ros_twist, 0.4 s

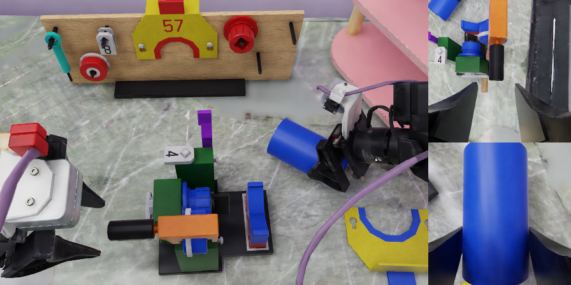R 361 -199 55, 42 66 -62, 83 -56 -4, 76. L 142 118 310, 9 -81 -57, -99 -5 -9, 49. Camera 5 -10 706, 51 1 -86, 1 -100 -1

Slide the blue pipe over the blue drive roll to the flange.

right_twist: {linear: {x: 0.001, y: 0.001, z: -0.003}, angular: {x: 0.00, y: -0.01, z: 0.01}}
right_gripper: {position: 0.064}
left_twist: {linear: {x: 0.000, y: 0.000, z: 0.000}, angular: {x: 0.00, y: 0.00, z: 0.00}}
left_gripper: {position: 0.048}
